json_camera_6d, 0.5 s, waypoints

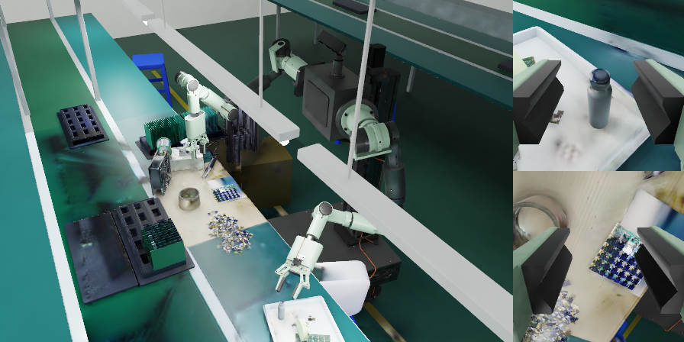R -261 -77 2019, 0 82 57, 61 -45 65, 42. L 100 402 1499, -45 79 -42, -87 -28 40, 46. Camera 1282, 0 -83 -56
{"right": {"position": [-0.261, -0.077, 2.019], "rotation": [-0.789, -0.347, 0.508, 0.615, -0.449, 0.648], "gripper": 0.042}, "left": {"position": [0.100, 0.402, 1.499], "rotation": [-0.198, -0.543, -0.816, -0.871, -0.284, 0.401], "gripper": 0.046}}

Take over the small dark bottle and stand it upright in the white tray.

{"done": true}
